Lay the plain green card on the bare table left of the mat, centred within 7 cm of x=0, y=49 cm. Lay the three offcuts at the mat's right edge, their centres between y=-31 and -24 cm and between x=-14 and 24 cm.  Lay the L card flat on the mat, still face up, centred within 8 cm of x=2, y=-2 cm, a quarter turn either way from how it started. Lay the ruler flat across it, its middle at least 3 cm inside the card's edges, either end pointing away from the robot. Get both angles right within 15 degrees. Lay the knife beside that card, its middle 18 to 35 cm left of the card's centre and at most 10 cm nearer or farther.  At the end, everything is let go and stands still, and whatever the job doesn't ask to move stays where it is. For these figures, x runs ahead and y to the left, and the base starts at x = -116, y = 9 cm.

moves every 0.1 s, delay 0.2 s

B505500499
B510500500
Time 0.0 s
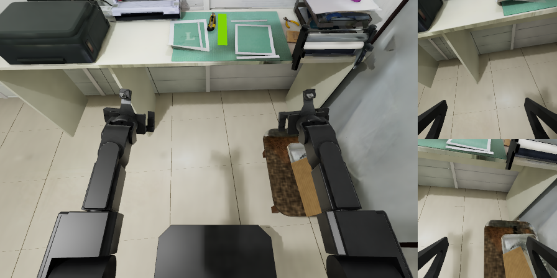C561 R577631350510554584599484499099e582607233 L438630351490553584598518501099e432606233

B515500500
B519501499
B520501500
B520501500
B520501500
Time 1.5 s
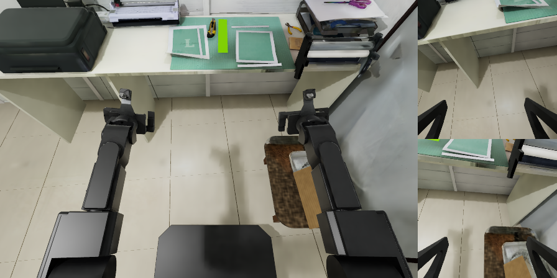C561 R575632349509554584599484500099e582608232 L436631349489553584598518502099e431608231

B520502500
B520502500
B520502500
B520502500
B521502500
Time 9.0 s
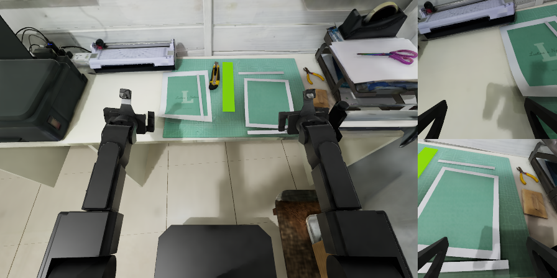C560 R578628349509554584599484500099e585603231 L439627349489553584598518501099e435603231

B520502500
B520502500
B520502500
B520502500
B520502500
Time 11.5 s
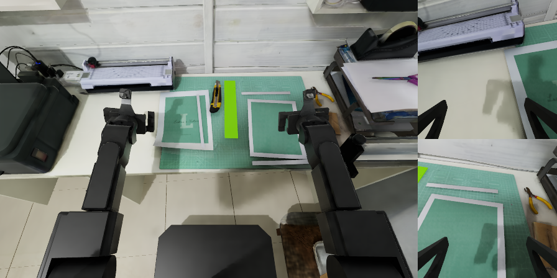C561 R577630349509554584599484500099e584605231 L438629348489553584598518502099e434605230

B521502500
B521502500
B520502500
B520502501
B520502500
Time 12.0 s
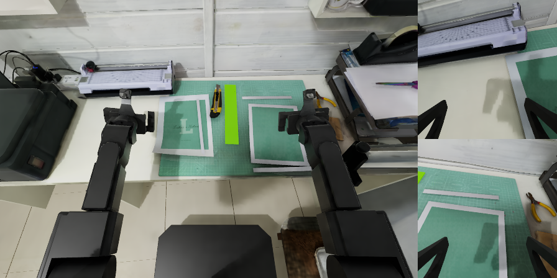C560 R577629350508554584599484501099e585605233 L438628348488553584598518503099e434605230

B520502500
B520502500
B520502500
B520502500
B520502500
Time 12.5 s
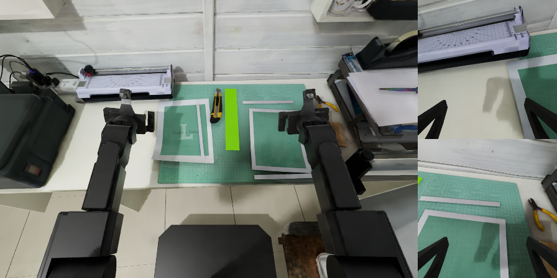C560 R576629348510554584599484499099e581605230 L437628349490553584598518500099e431605231

B520502500
B520502500
B520502500
B520502500
B521502500
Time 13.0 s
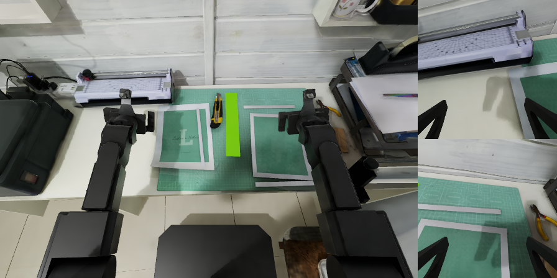C561 R577632351509554584599484500099e584608233 L438631350489553584598518502099e434607232

B521502500
B521502500
B520502500
B520502500
B520502500
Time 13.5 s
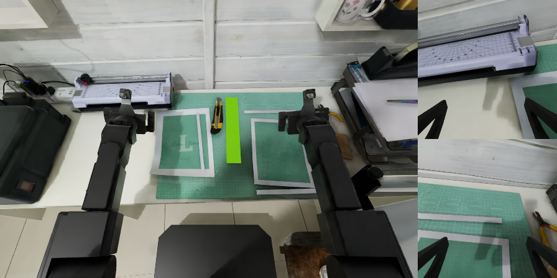C561 R577632349509554584599484500099e584607232 L438630349489553584598518501099e433607231

B520502500
B520502500
B520502500
B520502500
B520502500
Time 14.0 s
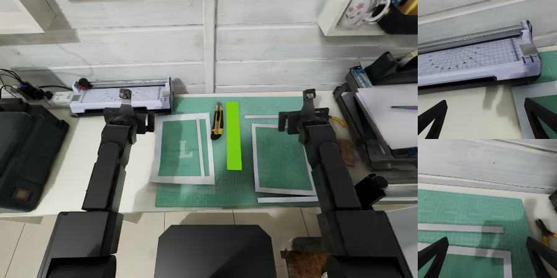C561 R576627347509554584599484500099e582603230 L437626347490553584598518501099e432603229

B515502500
B510502500
B506502500
hold
hold
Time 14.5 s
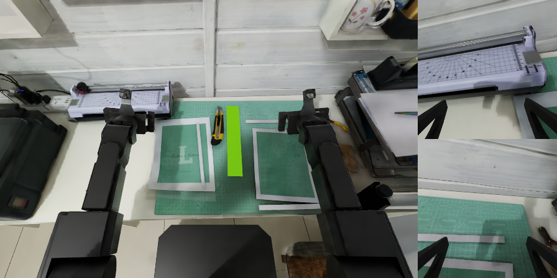C561 R576632348510554584599484499099e581607230 L437631349490553584598518500099e431607231

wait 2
R496502489497495498495 L506502496496502501494
R492504477493490495495 L512505491492504501494
R489504460489483491488 L521504486489507502484
R486503451487478489491 L529504482485509503488
R484500449487477489487 L532505480484510504482
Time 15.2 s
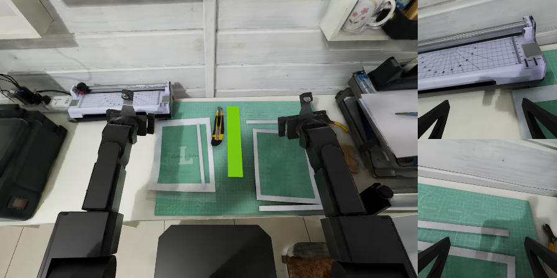C561 R574634344506558581598481506094e583607228 L437633347491558581598518499093e431607231

R482499449487477489492 L531503481485510504488
R480499449488476490487 L531503481484510504481
R480501448487476490491 L532503482484510503488
R481503448486476489486 L534501484485510502482
R479502449487476490491 L535501485485510502489
